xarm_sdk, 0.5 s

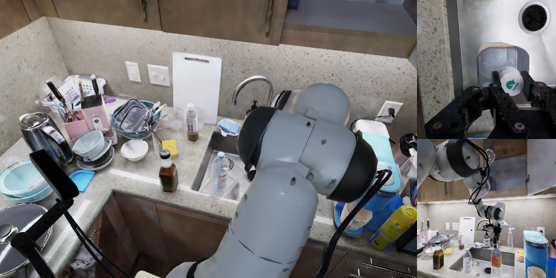R 653 -89 189, 1 13 -99, 100 5 1, 30. Camera -107 -10 977, 67 23 -70, 33 -95 0
arm.set_servo_cartesian([652.8, -89.4, 189.5, 179.2, -7.2, 93.1])
arm.set_gripper_position(293)

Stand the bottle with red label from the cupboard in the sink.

arm.set_servo_cartesian([654.9, -92.8, 168.3, 179.6, -7.0, 93.4])
arm.set_gripper_position(0)
